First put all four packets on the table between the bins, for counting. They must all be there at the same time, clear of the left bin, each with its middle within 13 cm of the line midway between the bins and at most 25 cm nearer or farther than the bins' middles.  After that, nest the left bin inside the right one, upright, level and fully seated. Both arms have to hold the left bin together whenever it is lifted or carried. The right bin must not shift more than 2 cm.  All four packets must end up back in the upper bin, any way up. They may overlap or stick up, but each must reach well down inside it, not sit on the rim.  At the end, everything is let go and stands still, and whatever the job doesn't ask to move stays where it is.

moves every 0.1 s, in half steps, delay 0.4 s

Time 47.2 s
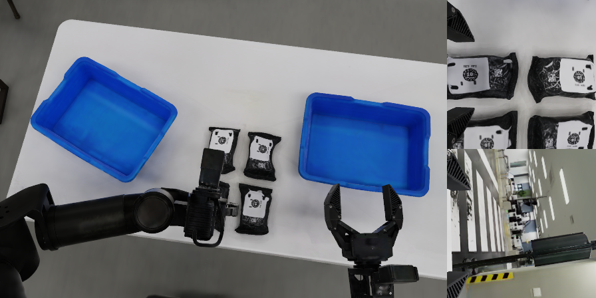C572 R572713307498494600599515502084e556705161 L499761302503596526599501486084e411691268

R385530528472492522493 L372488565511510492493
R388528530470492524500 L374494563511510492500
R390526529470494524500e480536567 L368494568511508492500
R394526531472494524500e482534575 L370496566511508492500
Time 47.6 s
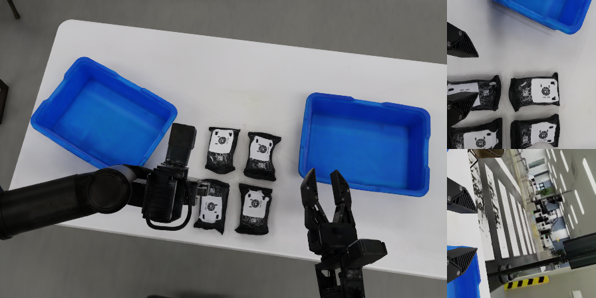C572 R553722311495517598595531500042e558707164 L481747313512594531598494479043e396676266

R390532531472492522500 L368496566511508492500
R392534531470494522500 L368498564511510492500
R392532531470494522500e511526598 L367500562511508492500
R394534531470494522500e520520602 L369500560509508492500
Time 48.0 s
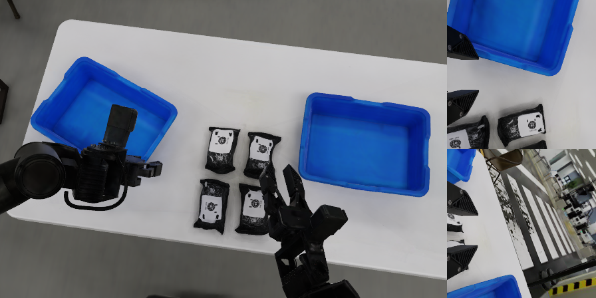C572 R527731317485540590588548493041e554714178 L453746327525590537594487468041e380660254

R396536532471494520500 L369500562509508492500
R394538531471494520500 L367502562511508492500
R392538529470494522500e513498610 L367504560511508492500
R393540529467492521500e516490615 L367506558509508492500
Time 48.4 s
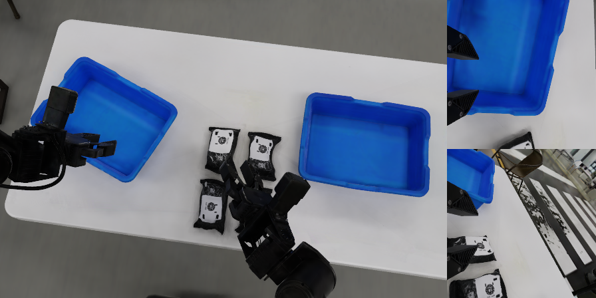C572 R506739323474557578578560483041e553718197 L428745339535584541589482459041e376654248

R400540529469492518500 L372516557507506495500
R402538531471494518500 L371526557506502497500e538568552
R423530523478496514500 L398530542e544566551
R448522518485496507500 L424532529502494498500
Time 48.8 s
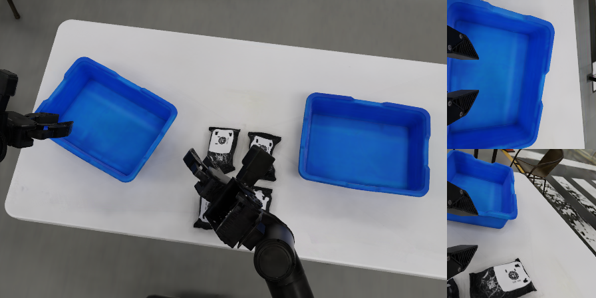C572 R486746327461567564569567472041e554718215 L406745350544579543585479451041e377656250

R473510509493498503500e508484541 L460518516
R493502505 L488502510
L501496506
L503498504
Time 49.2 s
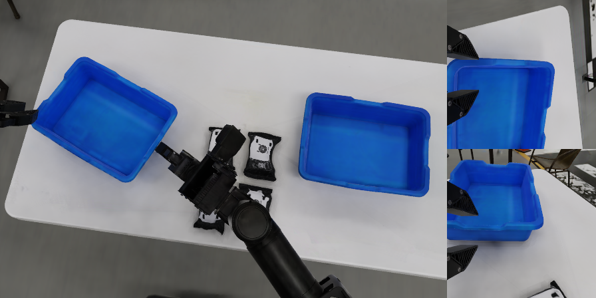C572 R469753332451572550562569462041e555714232 L384752358546577544584479449041e384666258

hold
hold
R494514511 L510514510
R486528523 L518528519
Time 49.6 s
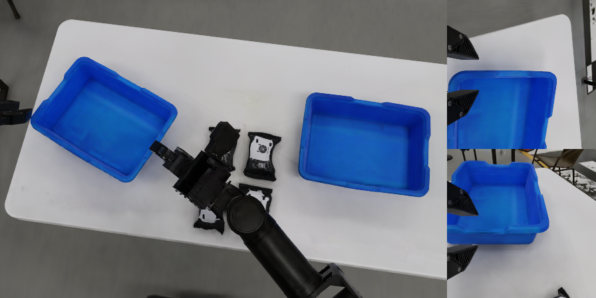C572 R469753332451572550562569463041e555712237 L383752359546577544584479450041e387668261

R477540529 L529540525
R472544534 L530544531
R477538527 L525538526
R484528521 L516528519
R490514510 L504512509
R496504503 L500504502
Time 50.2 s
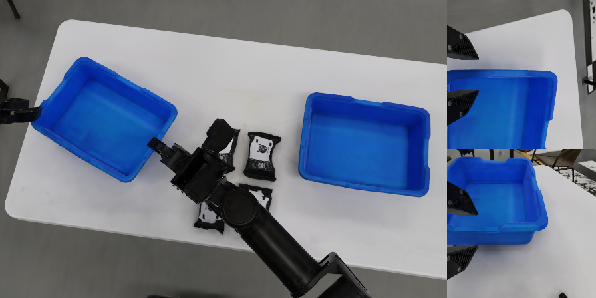C572 R464761338450571550561569462041e555707244 L389760364546577544584479449041e394673267

L496500501
hold
hold
hold
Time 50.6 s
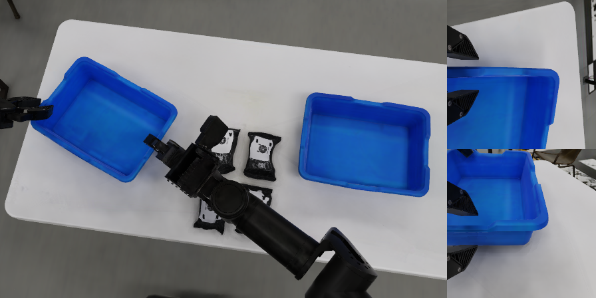C572 R463764340451572550563568462041e555704250 L391763366546577544584479449041e399675272

hold
hold
R500500500500500500460 L500498500500500500460
R500500500500500500460 L500498500500500500460
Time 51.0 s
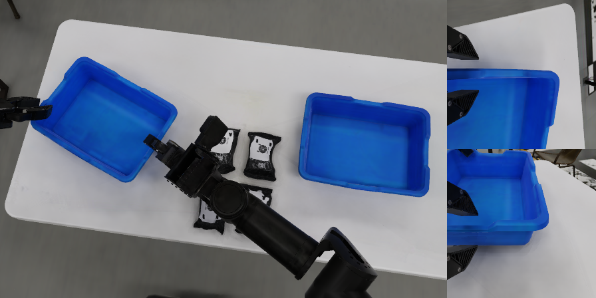C572 R462764340451572550563568462041e555703250 L391763366546577544584479450041e400675272

R500500500500500500470 L498500498500500500470
R504504499500500498485 L498502498500500500485
R504504499500500498485 L498502498500500500485
R504504499500500498485 L498500498500500500485
R522504508500490500490 L506502487500490500490
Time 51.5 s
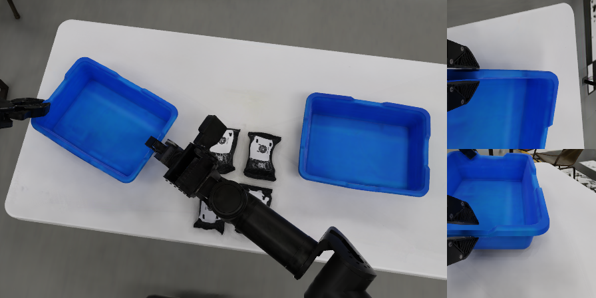C572 R462763340451571550562569463016e555703250 L391763366546577544584479450016e399675272

R522504510500490500490 L509500482500490500490
R536504519500488498490 L520500468498488500490
R550504529500478498490 L528502456500476500490
R567504540501472496490e538442558 L542502445500474498490
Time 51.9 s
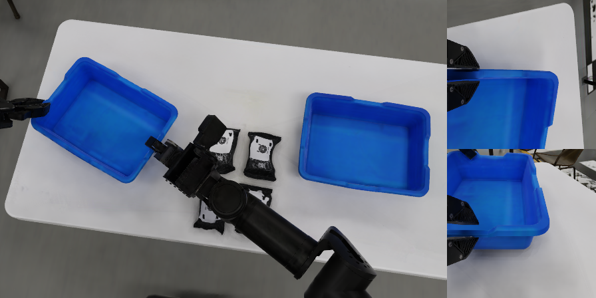C572 R462763340449571548563569465016e556702252 L391763366544577546586479453016e396674268

R563504541501474496490e522436559 L544502445498476498490
R557504540501476494490 L543504449498478498490
R537504525501488496521 L529504470500490498490
R519506515501498496521 L514504487
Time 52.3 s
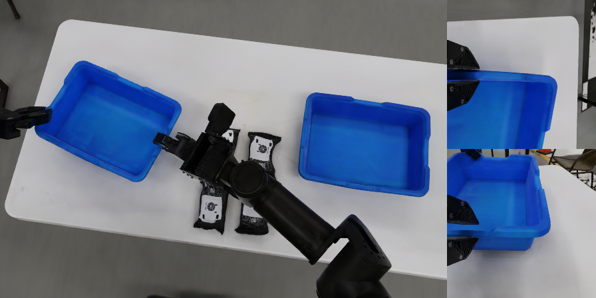C572 R468763344441571539567570475016e561697258 L394763359535577553592480468016e384670255

R507504503502500498518 L504500497
R498496500500500500507
R496496499
hold
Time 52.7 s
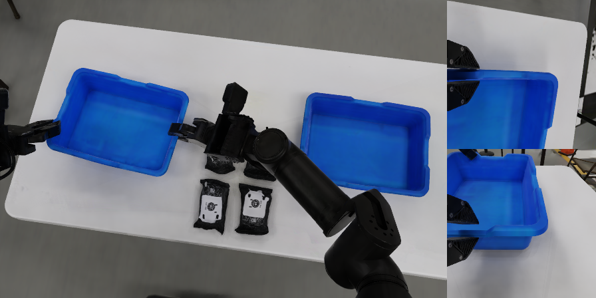C572 R476764349439572533571568482028e562689265 L399763353530577556595480476016e378666247

hold
hold
R500498500504504491500
R500500502509508482500
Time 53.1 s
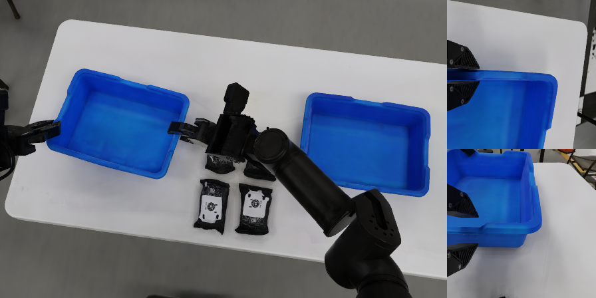C572 R476764349439572533571568482035e562689264 L399763353530577556595480476016e378666247

R495498497517514472500
R497500496521518463500
R488500488515514471500
R486498490510510480500
R495500495506504489500
R495502493
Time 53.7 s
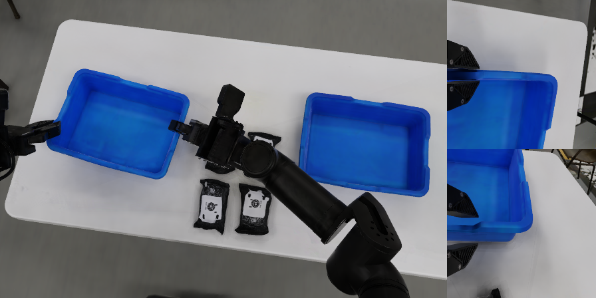C572 R478764351460578548582554480035e562692262 L399763353531577556595479477016e378666247

hold
hold
hold
R500502500500500500464
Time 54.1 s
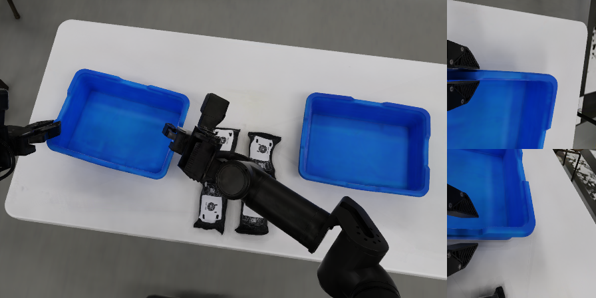C572 R477764349469579553586547479035e559694261 L399763353531577556595479476016e378666247

R500500500500500500464
R500500500500500500474
R500500498500500500485
R500500498500500500485
R500500500500500500485
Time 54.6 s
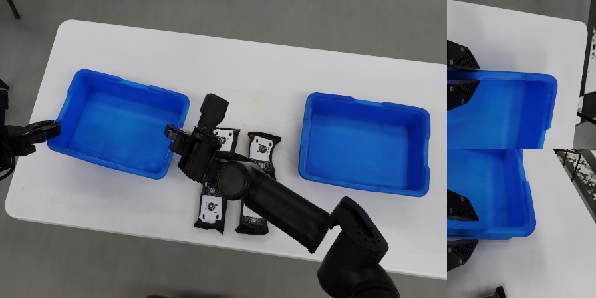C572 R477764349470579553586547479016e559694261 L400763353531577556595479477016e378665247

R500472500 L500472500
R500444500 L500444500
R501402504 L503402506
R505376505 L507376507
R542386506 L546384505
R580408501 L582408501
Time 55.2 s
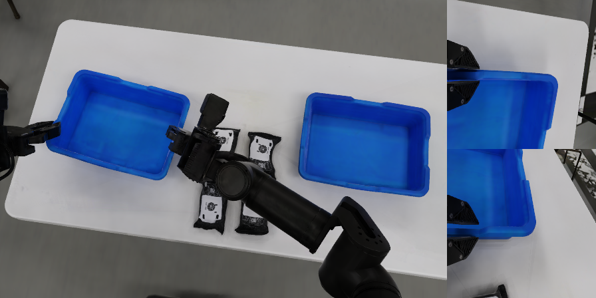C572 R477757348470580552586546478016e563693261 L400756351531578555595479477016e377660245

R609452495500498502490 L613452493500500500490
R620476497 L622478491
R627492494500496500490 L630494487502498500490
R625494492 L628494488
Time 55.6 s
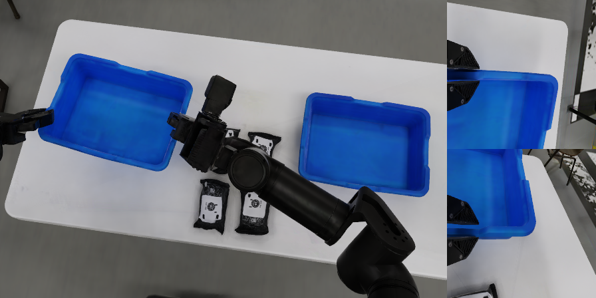C572 R486740348470580552586546478016e573690261 L408739351530578555595479477016e374652244

R625494492 L628494490
R623494493500498500490 L626494490500500500490e530582527
R625494492 L626494490500498498490e541592531
R625494494500498500490e560478452 L628494490
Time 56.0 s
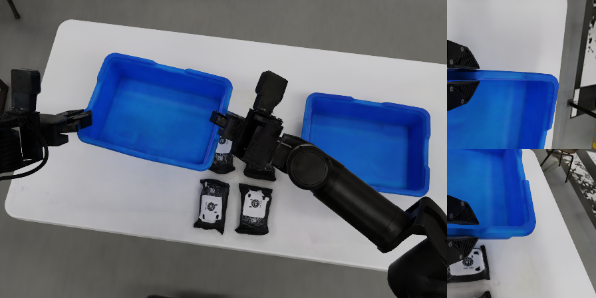C572 R511737347469580551586546481016e593686255 L434737348529578556596479479016e376657246

R627494494e552478453 L628494490
R627498492498498502490 L628492490500498500490
R627498492 L628494488
R629496494 L630494489
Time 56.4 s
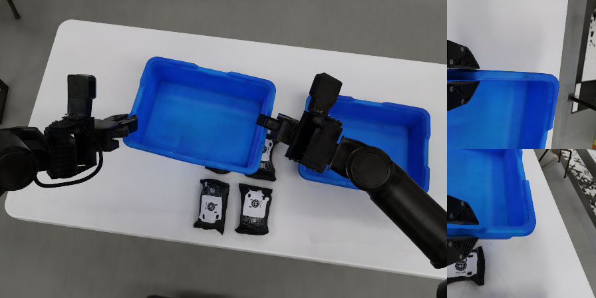C572 R537737345468580551587546482016e608680246 L460737345528578555596479481016e384672252

R628494496500500500490 L629494492502498498490e599570536
R629494495 L630494489e608564532
R629494494500498500490 L630496487500498498490
R628494496e511480494 L630496489
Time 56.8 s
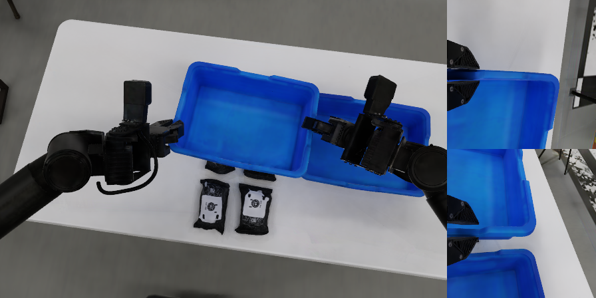C572 R563738343466580549587547483016e617674238 L485737342527579555596479482016e399687260

R629494495498500498490e505484503 L630496489500498498490
R628496496 L628496488
R628494496500500500490 L628496488500498500490
R628494496 L628496490
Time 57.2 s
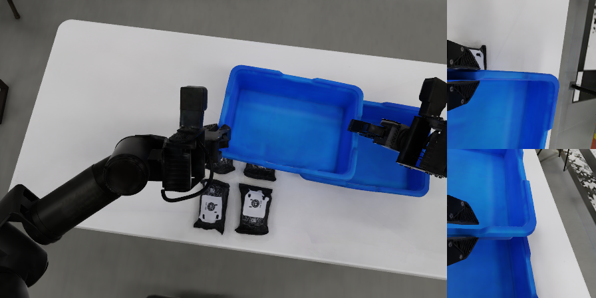C572 R589737341466581548587546485016e622668235 L512737339527579556596479484016e420698267

R628494496 L630496487500498500490
R626494496498500500490 L626496488500496500490
R589512499 L590514491
R551528502 L551534498e537480511
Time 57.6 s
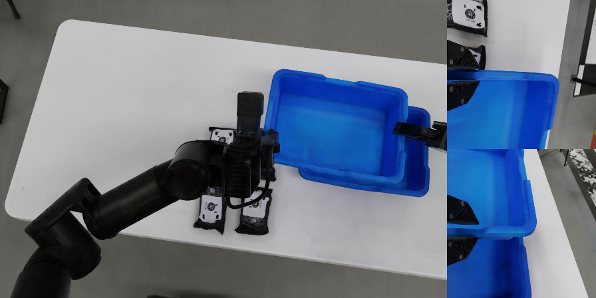C572 R615738339465581547588546486016e622663238 L538737336526579556596478485016e443701270

R519522502 L518526501e509484515
R505504505 L505504503
R498494509 L499496506
R497494507 L499498504
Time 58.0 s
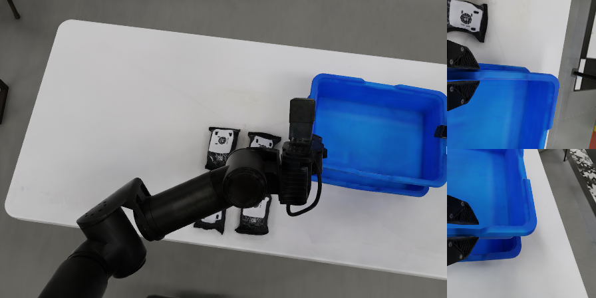C572 R634741337465582546588545486016e618659246 L557740333526579555597477487016e459699271

R497494507 L499498504
R497494507 L499498504
R497494507 L499498504
R499496504
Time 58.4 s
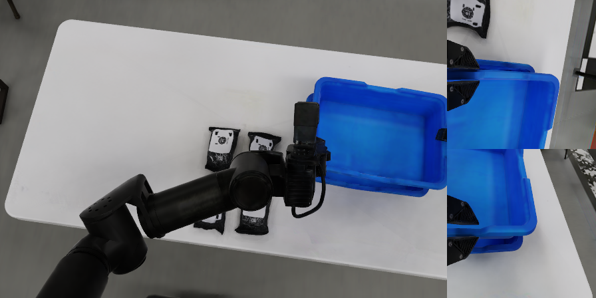C572 R635742337465582546588545485015e617660248 L558741333526579556597478487016e460698273

R498498502
hold
hold
R496520501 L498524498
